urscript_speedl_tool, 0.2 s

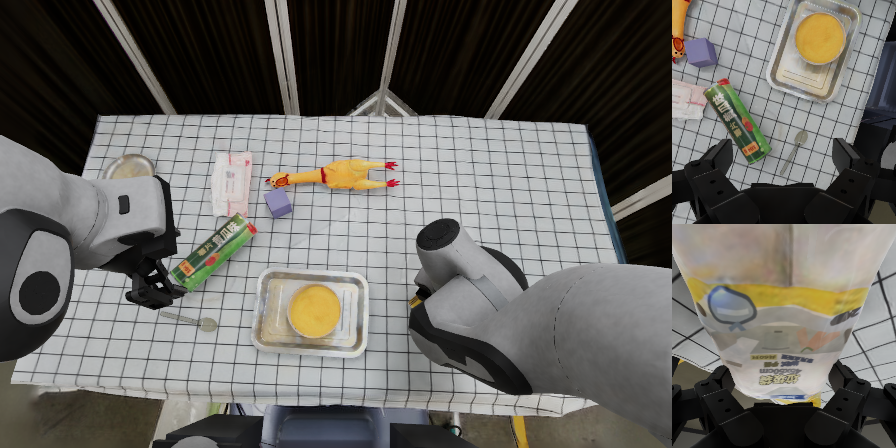R 314 787 74, 46 81 -35, 61 -1 80, 80. L -232 531 144, 18 98 4, 26 -1 -97, 85. Camera 836, 1 93 36, 100 -1 0

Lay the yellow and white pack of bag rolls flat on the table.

speedl(in_tool([0.018, -0.028, -0.229, 0.46, 0.36, 0.71]), a=5) # right
rq_move(135) # right
speedl(in_tool([0.058, -0.025, 0.036, -0.10, 0.48, -0.87]), a=5) # left
rq_move(0) # left
